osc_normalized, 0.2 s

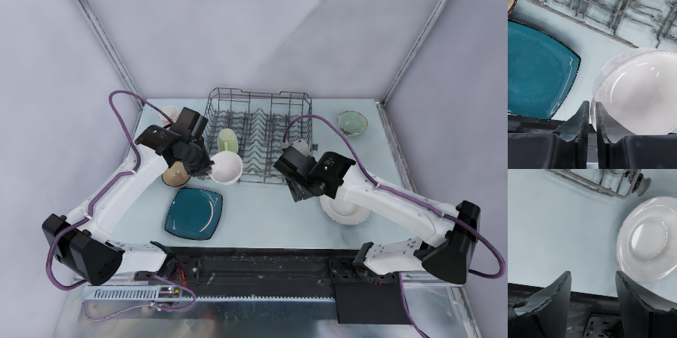R 206 -125 186, 53 -3 -85, 29 -93 22, 42. L 258 171 210, 43 -7 -90, 31 -92 22, 4. Camera -119 12 855, 51 2 -86, 1 -100 -2

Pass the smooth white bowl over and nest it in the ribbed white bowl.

[-0.031, -0.035, -0.044, -0.092, -0.007, 0.022, -0.01, 0.011, 0.123, -0.007, -0.005, -0.002, 0.140, 1.00]
